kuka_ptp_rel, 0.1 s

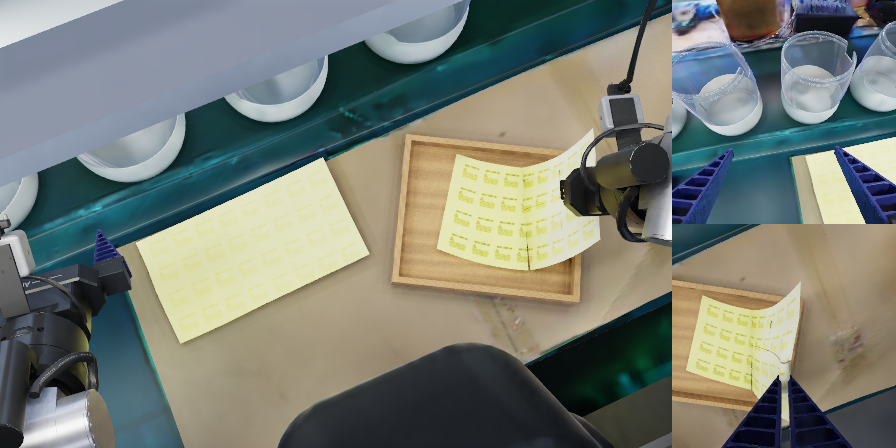R joints -27 -106 52 -131 -62 47 -15, 262 -396 128, 27 -9 -96, -35 -94 0, 9. L joints -8 9 7 -137 14 83 92, 439 217 213, 80 -12 -59, -15 -99 1, 103. Camera 134 8 1120, 22 -10 -97, -40 -92 0

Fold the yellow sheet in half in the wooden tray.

R: GRIP(0.0)
